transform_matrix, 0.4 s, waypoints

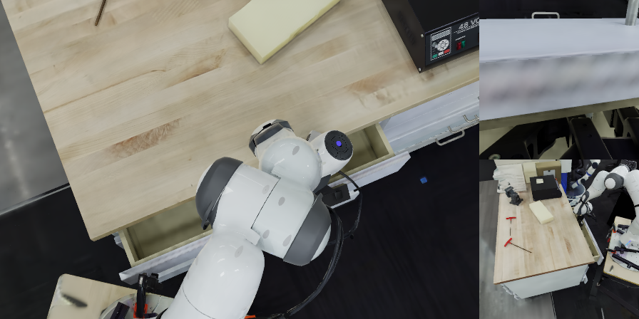R 471 -122 -124, -11 24 -96, -57 78 26, 27. Camera 92 -89 1525, 25 6 -97, 23 -97 0
matrix: -0.814 -0.570 -0.114 0.471 -0.579 0.779 0.242 -0.122 -0.049 0.263 -0.964 -0.124; gripper: 0.027

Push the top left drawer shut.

matrix: -0.814 -0.570 -0.112 0.472 -0.579 0.779 0.242 -0.122 -0.050 0.262 -0.964 -0.122; gripper: 0.026
